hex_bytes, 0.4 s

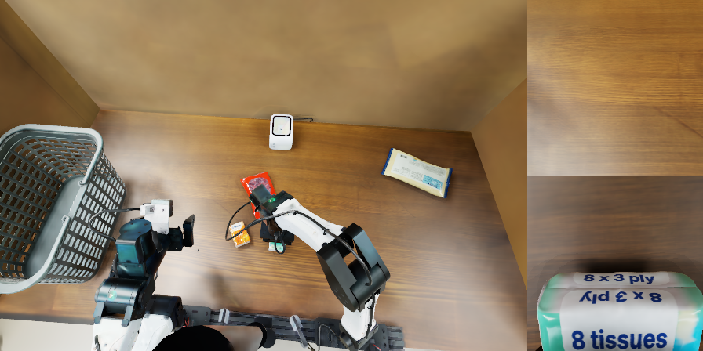R 45 869 232, 4 100 -5, 99 -4 -15, 46. L -242 680 236, 4 58 82, 100 1 -5, 106. Camera 900, 0 88 47, 100 0 0

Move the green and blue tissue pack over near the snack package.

913BB853A82A81C9F5FFF800800800800800800002
